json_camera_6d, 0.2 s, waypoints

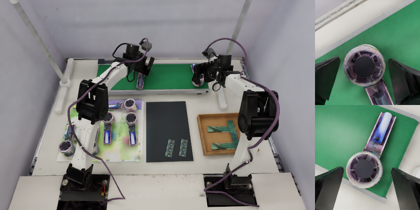R 232 -155 976, -39 -30 87, 90 -33 29, 82. L -85 -217 1029, 33 -29 90, 87 46 -18, 83. Camera 851, 2 -52 -86
{"right": {"position": [0.232, -0.155, 0.976], "rotation": [-0.195, -0.897, -0.397, 0.899, -0.326, 0.294], "gripper": 0.082}, "left": {"position": [-0.085, -0.217, 1.029], "rotation": [0.361, -0.840, -0.405, 0.871, 0.459, -0.176], "gripper": 0.083}}

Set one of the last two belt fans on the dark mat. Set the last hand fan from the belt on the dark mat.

{"right": {"position": [0.225, -0.150, 0.996], "rotation": [-0.206, -0.895, -0.395, 0.891, -0.339, 0.303], "gripper": 0.083}, "left": {"position": [-0.081, -0.220, 1.037], "rotation": [0.337, -0.845, -0.415, 0.880, 0.439, -0.179], "gripper": 0.083}}
